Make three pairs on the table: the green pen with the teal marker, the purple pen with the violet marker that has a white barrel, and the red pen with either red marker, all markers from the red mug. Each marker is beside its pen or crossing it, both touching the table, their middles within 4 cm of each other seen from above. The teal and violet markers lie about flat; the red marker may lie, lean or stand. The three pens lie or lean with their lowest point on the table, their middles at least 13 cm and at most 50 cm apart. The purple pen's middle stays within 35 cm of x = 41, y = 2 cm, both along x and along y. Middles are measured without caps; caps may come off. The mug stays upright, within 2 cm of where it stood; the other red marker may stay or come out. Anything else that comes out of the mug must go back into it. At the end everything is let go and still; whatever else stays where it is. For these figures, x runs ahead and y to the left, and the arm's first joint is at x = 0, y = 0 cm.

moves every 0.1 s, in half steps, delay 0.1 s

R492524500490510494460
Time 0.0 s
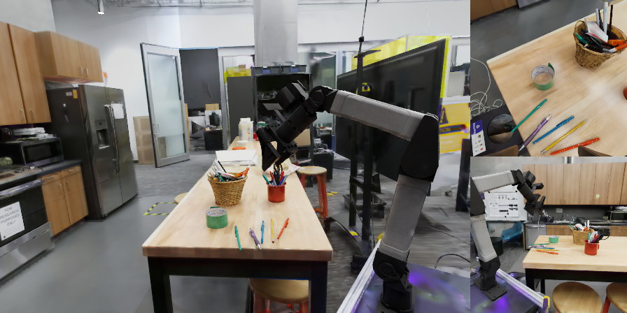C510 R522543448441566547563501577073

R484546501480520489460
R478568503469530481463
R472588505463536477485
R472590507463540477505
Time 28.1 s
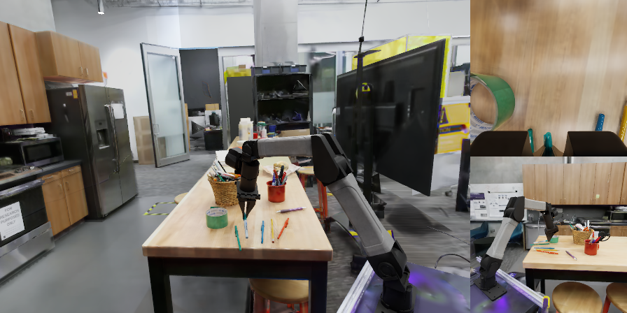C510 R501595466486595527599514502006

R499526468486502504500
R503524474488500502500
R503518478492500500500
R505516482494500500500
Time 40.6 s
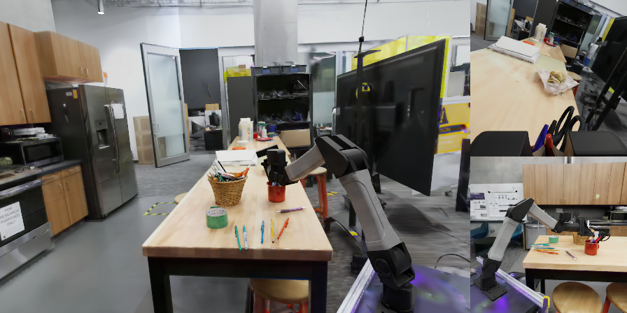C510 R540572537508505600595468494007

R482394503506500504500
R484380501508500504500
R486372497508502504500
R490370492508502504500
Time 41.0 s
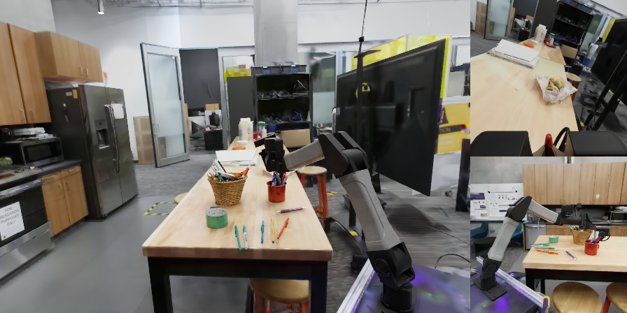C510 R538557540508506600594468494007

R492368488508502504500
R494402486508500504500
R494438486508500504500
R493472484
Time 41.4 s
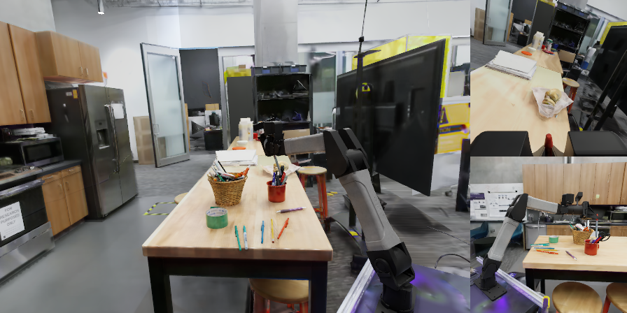C510 R538546541508503600595470493007

R495478484
R495478484
R493478484
R495478484
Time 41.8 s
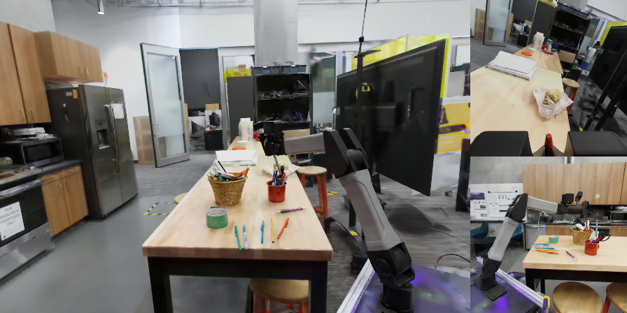C510 R537546540508503600595469493007

R500476488
R504476490
R508476492
R508480494
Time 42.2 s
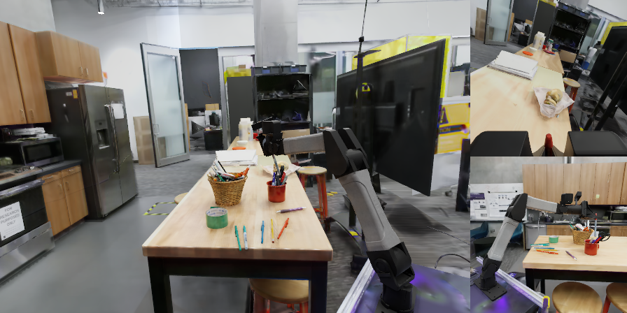C510 R537545539508503600595470493007

R504488496
hold
R500508502
R500508504
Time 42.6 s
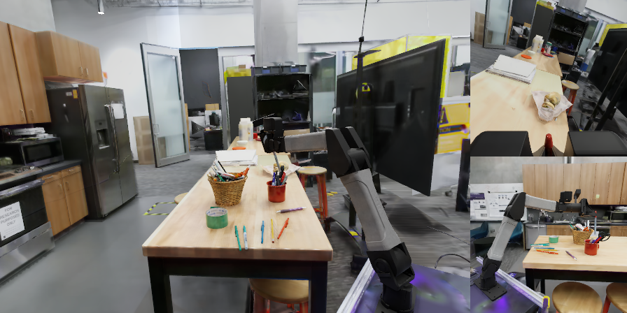C510 R537542538508501600595470492007

R498510502
R500508502
R500508502
R500508502
R500508502
R500508502
R498508502
R507498476488504504500
R514488449478506511500
R518460431481510521500
R513430419487514534500
R511424412490516542500
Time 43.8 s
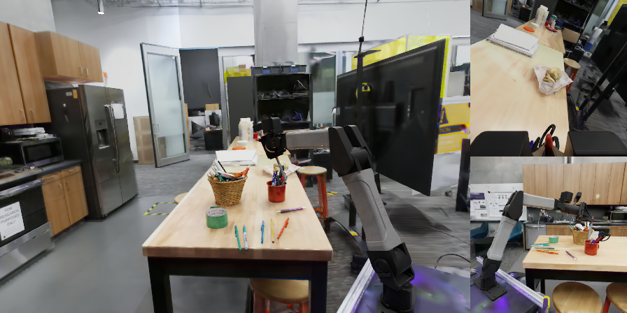C510 R540549529512525596594465497007

R506432440499514538500
R502462448495516538500
R502496442481516537500
R500526436473518537500
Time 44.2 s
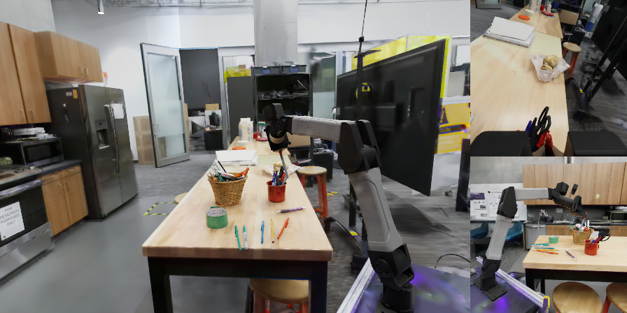C510 R544548515517541590597476492007

R492526442478520543500
R485508465489514538500
R483512465489514538500
R484522457481514539500
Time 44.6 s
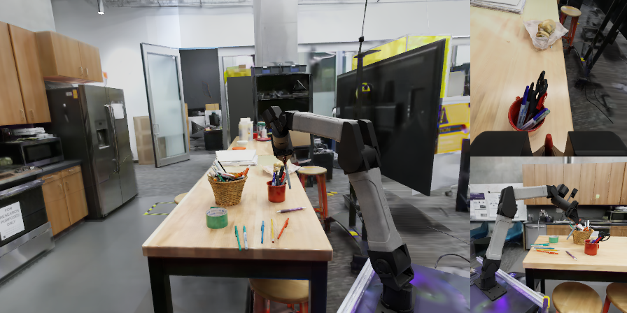C510 R545554508520553582598485487007

R487516464485512533500
R483518465485512537500
R487528458481514537500
R491524462483512531500
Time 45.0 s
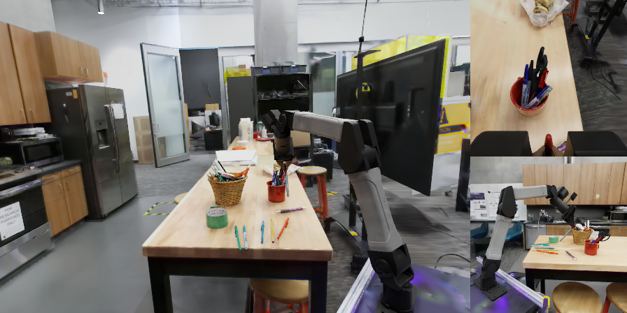C510 R544561501518566573598493483007

R493536458477514531500
R498552450471516531500
R500546458475514525500
R496550456473514527500
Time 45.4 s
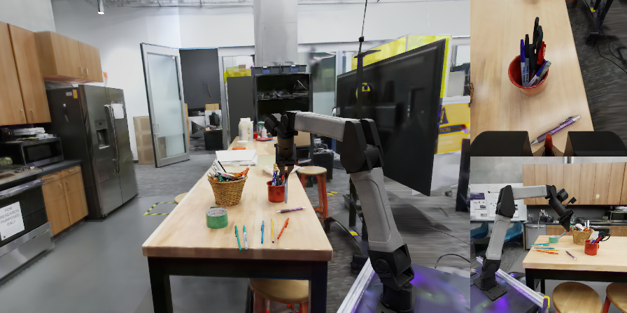C510 R544567494514577562597501477007

R496554448469514529500
R498544454473512525500
R498548452471514527500
R496552446469516529500
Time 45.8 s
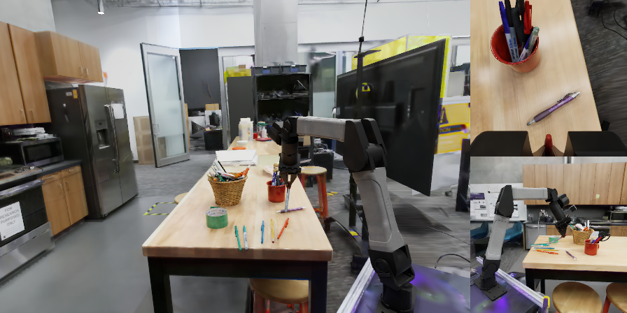C510 R545575487510586550596506472007

R496542454473514525500
R496546452471514525500
R494552446467516527500
R496542456473514523500
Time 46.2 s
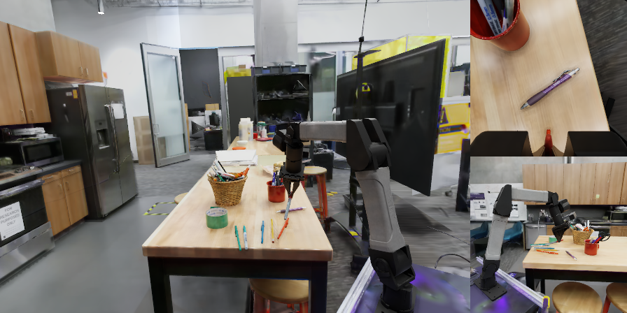C510 R546584479504594535593510465007

R495544460475514523500
R493544462477512523500
R495538466481512519500
R495534472483510517500
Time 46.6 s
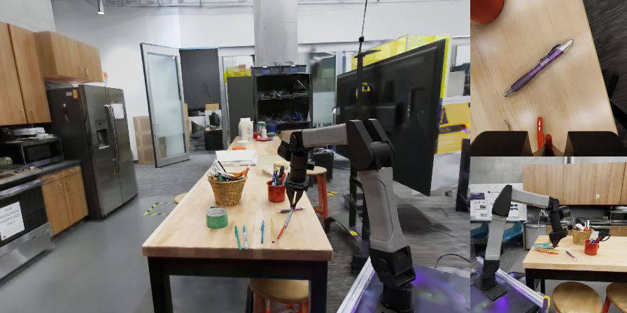C510 R546592473498597523590512459007

R493528478487510516500
R495528478487510514500
R497524482488510512500
R496518488492508510500
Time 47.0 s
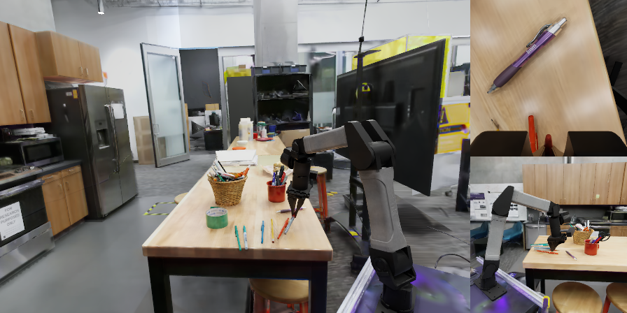C510 R546597470494598516589513456007

R496516494496506508500
R498516496498506506500
R500518496498506504500
R500518496498506504500
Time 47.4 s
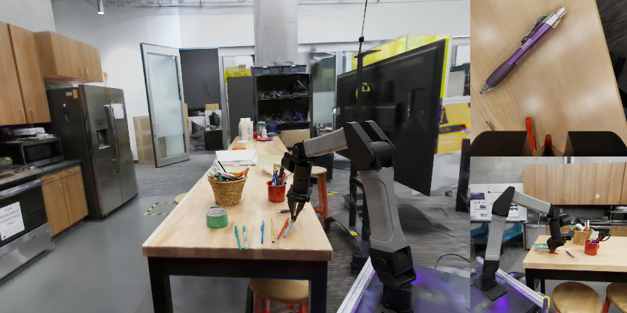C510 R545600470492598516588514455007

R500516498498506504500
R500510496496506504500
R500506496496506504500
R500504498498506504500
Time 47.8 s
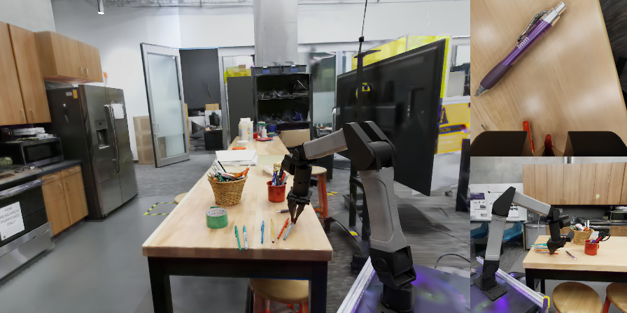C510 R545601470492598516588514455007

R502504498498506504500
R502504498498506502500
R502504498496506502500
hold
hold
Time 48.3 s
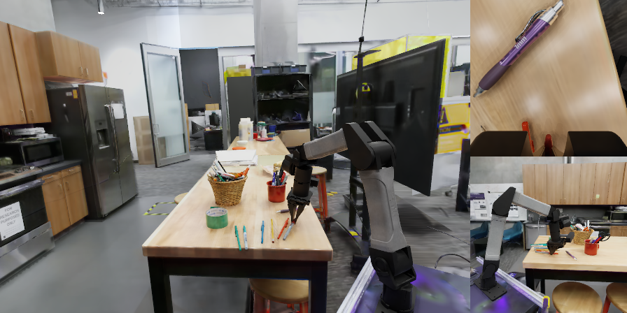C510 R545601470491598515587515453007

hold
hold
hold
hold
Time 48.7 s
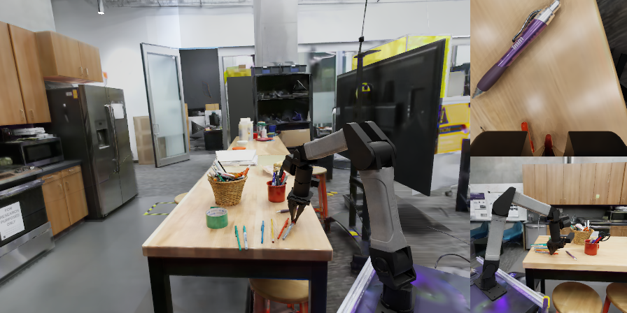C510 R545601470491598515587515453007

R500500498500500500517
R500500498500500500517
R500500498500500500511
hold
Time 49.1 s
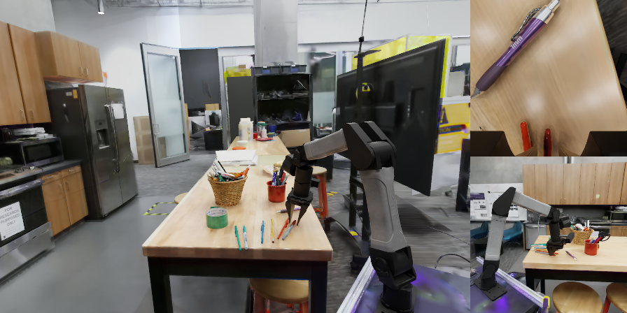C510 R545602469491599515587515453024

hold
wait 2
R502480500
R504460500504500500500
R507446518516502501500
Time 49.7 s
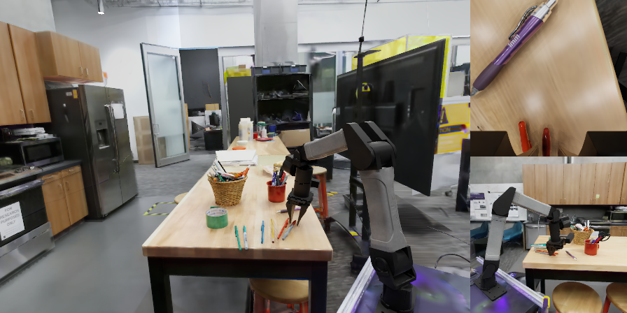C510 R546601467493599511587512452024

R504434544530502503500
R506430562542504502500
R510434570546504500500
R519444573550506496500
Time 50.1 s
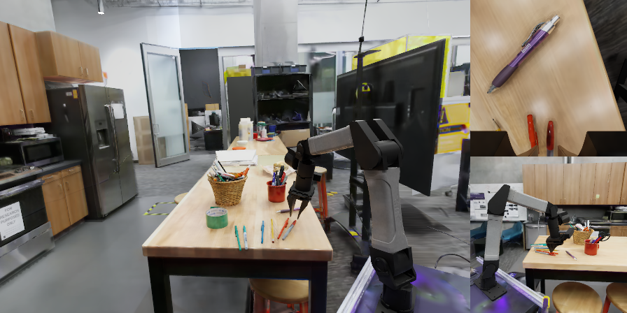C510 R546593473489596527586523454024

R525456573550506494500
R530468569550506490500
R536480561544508488500
R538484561544508486500
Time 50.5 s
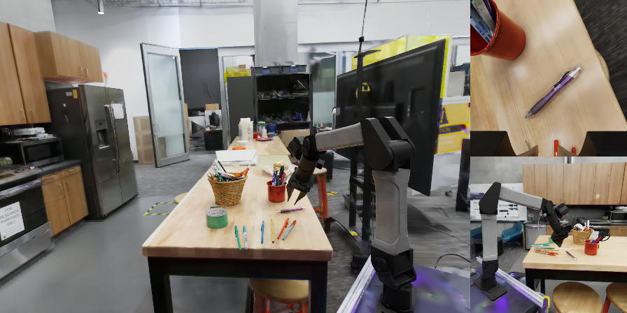C510 R547586486489583555583539459024

R538482561544508486500
R538480559546508486500
R536480559546508486500
R538482557544508486500
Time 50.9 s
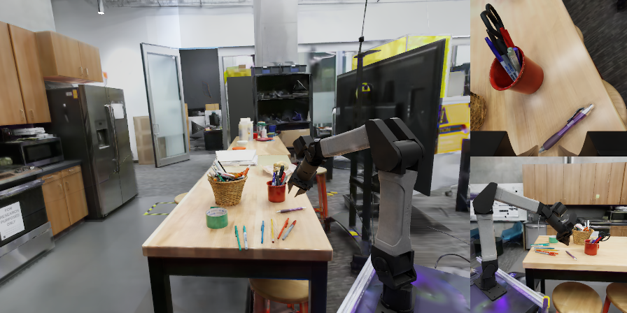C510 R550582497491563577581549469024

R538484555542510487500
R538486555542510487500
R536486555542510487500
R534492555538510487500
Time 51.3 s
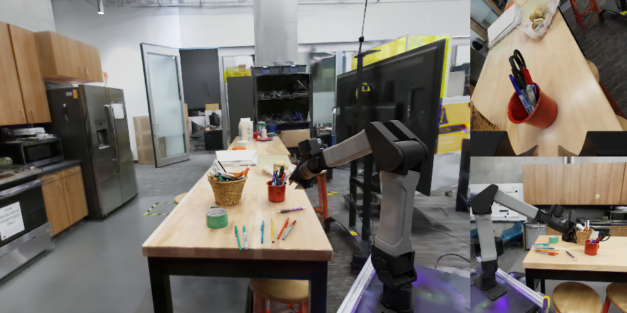C510 R553576508495538593580557481024

R530504551527510485500
R524524543515508485500
R517544537505508486500
R515546533502506488500
